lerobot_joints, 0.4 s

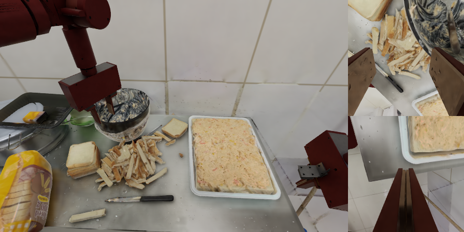R joints 72 74 -63 -102 138 41 -41, 478 -338 158, 17 7 -98, 98 -14 16, 0. L joints -58 94 51 -43 -151 89 -85, 662 215 232, -1 0 -100, 83 -55 -1, 45. Base. Camera 271 -2 570, 75 0 -66, 0 -100 0
{"right_j1.pos": 72.3, "right_j2.pos": 74.5, "right_j3.pos": -62.8, "right_j4.pos": -102.1, "right_j5.pos": 137.5, "right_j6.pos": 41.1, "right_j7.pos": -40.5, "right_grip.pos": 0, "left_j1.pos": -58.2, "left_j2.pos": 93.8, "left_j3.pos": 50.8, "left_j4.pos": -43.1, "left_j5.pos": -151.1, "left_j6.pos": 88.8, "left_j7.pos": -85.2, "left_grip.pos": 60, "forward.pos": 0.0, "left.pos": 0.0, "turn_left.pos": 0.0}

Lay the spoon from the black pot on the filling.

{"right_j1.pos": 72.3, "right_j2.pos": 74.5, "right_j3.pos": -62.8, "right_j4.pos": -102.2, "right_j5.pos": 137.5, "right_j6.pos": 41.1, "right_j7.pos": -40.5, "right_grip.pos": 0, "left_j1.pos": -58.1, "left_j2.pos": 93.8, "left_j3.pos": 50.8, "left_j4.pos": -43.1, "left_j5.pos": -151.1, "left_j6.pos": 88.8, "left_j7.pos": -85.2, "left_grip.pos": 59, "forward.pos": 17.1, "left.pos": -10.9, "turn_left.pos": 0.5}
